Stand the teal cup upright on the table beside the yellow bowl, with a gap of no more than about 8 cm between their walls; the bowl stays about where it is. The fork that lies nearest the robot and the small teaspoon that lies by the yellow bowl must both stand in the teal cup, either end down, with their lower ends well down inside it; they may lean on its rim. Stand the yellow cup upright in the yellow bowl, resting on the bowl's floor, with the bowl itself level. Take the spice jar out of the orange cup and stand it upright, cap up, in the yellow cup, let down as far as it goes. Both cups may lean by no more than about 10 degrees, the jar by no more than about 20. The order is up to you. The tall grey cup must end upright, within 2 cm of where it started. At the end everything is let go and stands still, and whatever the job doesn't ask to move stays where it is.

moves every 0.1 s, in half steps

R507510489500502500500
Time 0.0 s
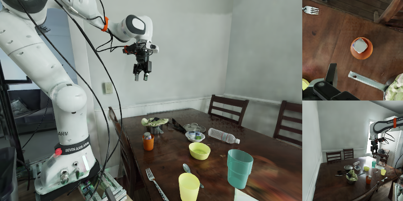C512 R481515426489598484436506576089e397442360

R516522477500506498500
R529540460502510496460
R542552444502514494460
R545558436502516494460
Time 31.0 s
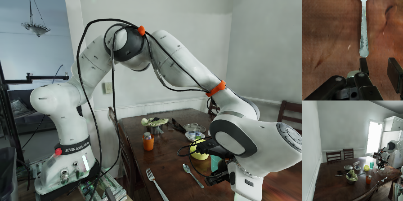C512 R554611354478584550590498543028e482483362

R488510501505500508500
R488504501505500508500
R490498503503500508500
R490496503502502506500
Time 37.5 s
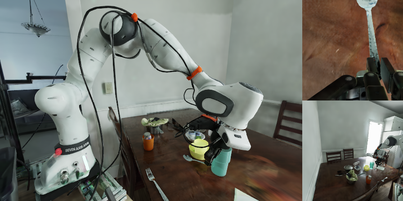C512 R556596364481596522575499567012e471468376

R504392506472462478490
R511394507474460476490
R517396511476460474490
R523400510476460474490
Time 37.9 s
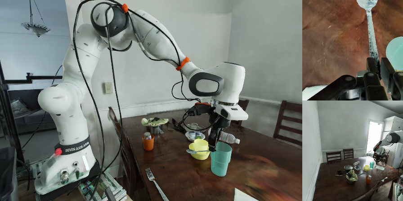C512 R562582367493600507560499580012e463460380

R529404514478460472490
R533408515480460472490
R540414517480460472490
R544418518482462471490
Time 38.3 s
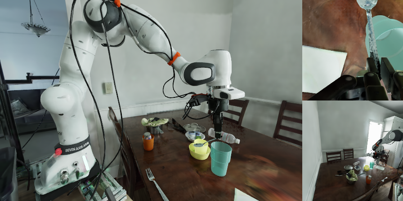C512 R570570372510599497543498590012e456455382

R550426520483462469490
R554432524483462469490
R546448518486466475490
R533464513488474481490
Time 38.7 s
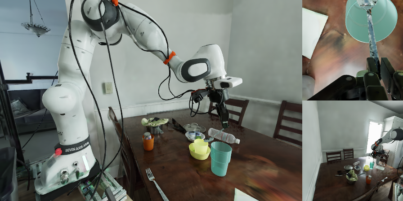C512 R580562377527596494527498596012e453453383

R523474506493480487490
R516480501493484491490
R512484499494486495490
R508486497496490496490
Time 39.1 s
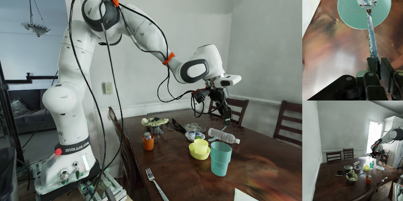C512 R583560380534594494520499598012e453453383

R508492497496490496490
R508498495496490496490
R510504495496490494490
R507504493496492496490
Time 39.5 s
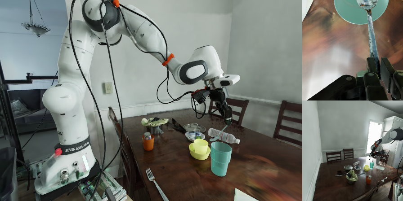C512 R584560381537593495516499599012e453453384

R505502492496494500490
R503500490
R503496488
R503496488
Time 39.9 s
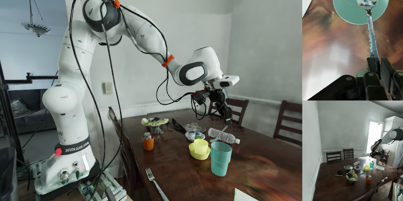C512 R585561381538592495515500599012e454454384

R503496488
R503496490
R503496492
R502496496
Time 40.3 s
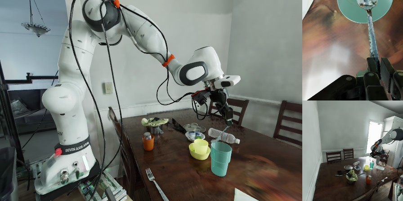C512 R585561380538592495514500599012e454454383

hold
hold
hold
hold
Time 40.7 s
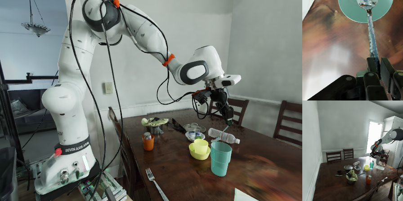C512 R585560380537593494514501599012e454454383

hold
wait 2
R506500500500500494490
R510498501499500488490
R518496503498500476490
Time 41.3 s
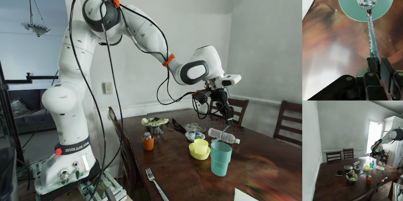C512 R586560380539592494513501599012e454454383

R524496504497502464490
R519508506497502460490
R511520509497502458490
R497548508497502466490
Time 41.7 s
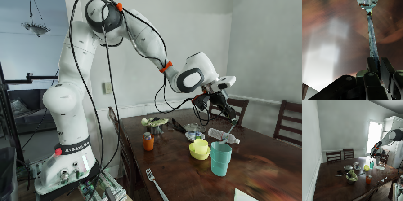C512 R590561380554584492513501599012e455455385

R483570507498502472490
R482558503499502482490
R480564502499502482490
R480564502499504482490
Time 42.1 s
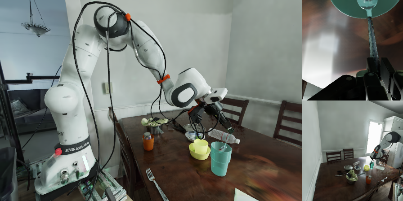C512 R589572381561579491512501599012e460459389

R480554500501504482490
R478564500501504482490
R478570500500502480490
R482552497501504484490
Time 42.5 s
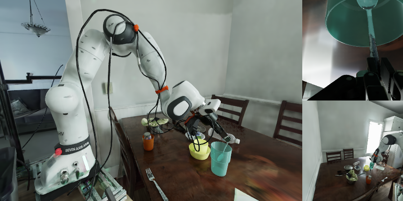C512 R586583381566575491512501599012e466465392

R482546499501504486490
R486536501501504488490
R486528503501504490490
R486526503501504492490
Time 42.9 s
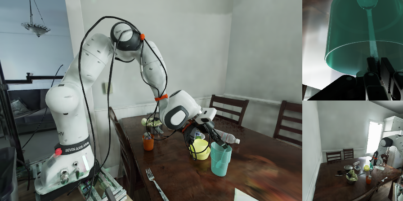C512 R584591381567573490513502599012e470471395

R490514501501504492490
R494500500501504492490
R496490500501502492514
R498484500501502492513
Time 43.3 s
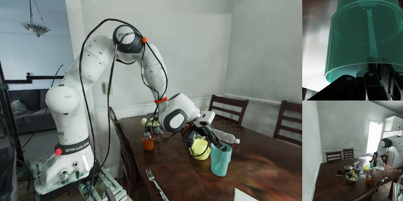C512 R583594381567573490513502599017e471473396

R498482502501502492513
R498484500501502492500
R496488500502504494500
R494494500
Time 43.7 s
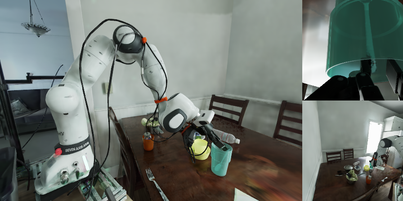C512 R584592382570571490514500599026e471473396

R492496499
R494498497
R498498494
R500498496
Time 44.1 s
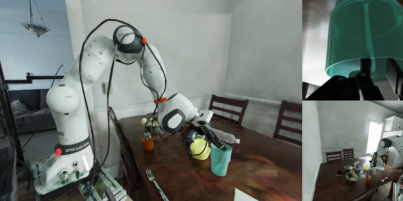C512 R583592381570571490514501599026e470472397

hold
R494484502
R490468503500502504500
R480448504503506508500
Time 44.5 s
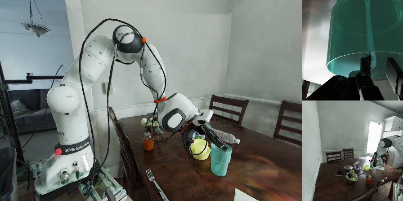C512 R583590381570570489515501599026e469471397

R470432502503508512500
R451440494506512520509
R435452485506516526509
R415476473507520532506
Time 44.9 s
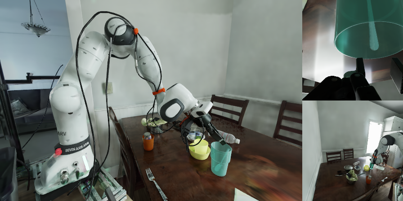C512 R579582379565575485523499597035e462464398

R405494464507522536500
R415502471507516532500
R415510469509518531500
R413516463513520533500
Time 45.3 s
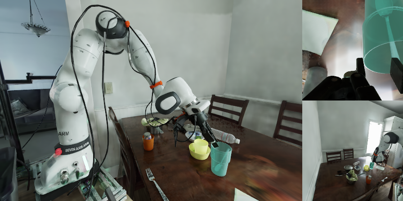C512 R568583373551584480535501594035e454458399

R425512468512518527500
R425514468514520527500
R421516468516522529500
R430514478516518525500
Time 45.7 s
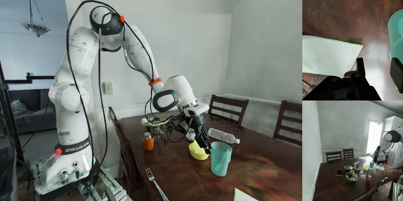C512 R557586366538590479545502589035e451456397

R428516476518520527500
R423520472520524526500
R436516475518520523500
R433518471520522522500
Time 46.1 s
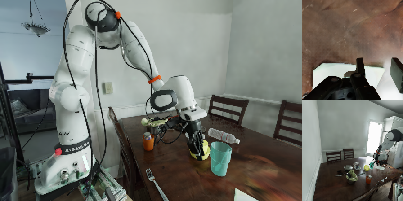C512 R547591361525595482554502584035e449454394

R431520468522524524500
R440516473520520522500
R440518473522520522500
R436522473526522522500
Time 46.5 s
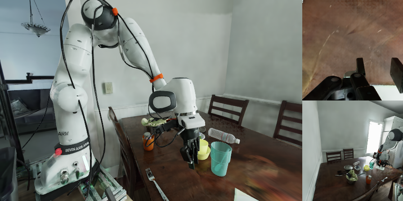C512 R537595355512598487565502576035e450453390

R444520481524518518500
R442522475526518520500
R438524475528520520500
R448520480525516516500
